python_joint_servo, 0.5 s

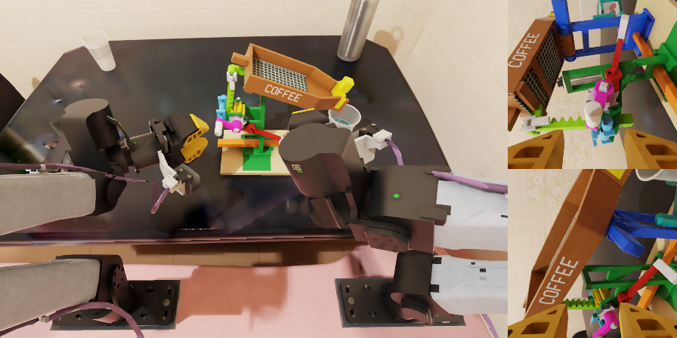R joints 64 56 29 -3 58 106, 238 -78 206, 96 4 -26, -25 -19 -95, 31. L joints -1 69 15 36 59 112, 268 105 156, 48 -86 -16, 1 19 -98, 35. Camera -81 11 547, 57 -1 -82, -1 -100 0
right.servo_j([1.121, 0.969, 0.507, -0.052, 1.018, 1.847])
right.gripper.move(0.031)
left.servo_j([-0.012, 1.211, 0.255, 0.635, 1.022, 1.954])
left.gripper.move(0.035)

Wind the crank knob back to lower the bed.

right.servo_j([1.191, 1.328, 0.261, 0.709, 1.160, 1.982])
right.gripper.move(0.030)
left.gripper.move(0.036)
